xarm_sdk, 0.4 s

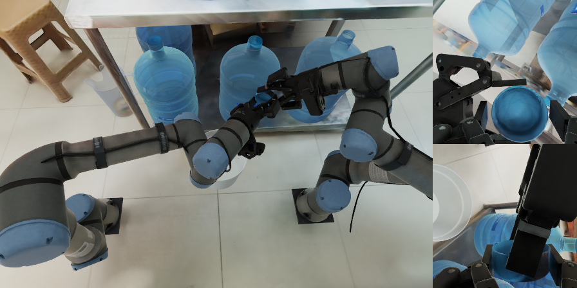R 253 -196 611, 17 78 -60, 31 54 78, 56. L 244 -196 613, 76 -59 -28, 35 73 -58, 67. Camera -167 -26 1181, 43 -2 -90, -5 -100 0
right.set_servo_cartesian([253.1, -196.2, 610.6, 127.6, -8.5, 161.0])
right.set_gripper_position(544)
left.set_servo_cartesian([244.0, -195.6, 612.8, -115.8, 49.5, -147.9])
left.set_gripper_position(653)

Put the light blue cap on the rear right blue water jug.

right.set_servo_cartesian([258.8, -200.3, 620.0, 127.7, -8.6, 161.0])
right.set_gripper_position(388)
left.set_servo_cartesian([233.3, -188.0, 626.9, -116.0, 49.5, -148.0])
left.set_gripper_position(657)
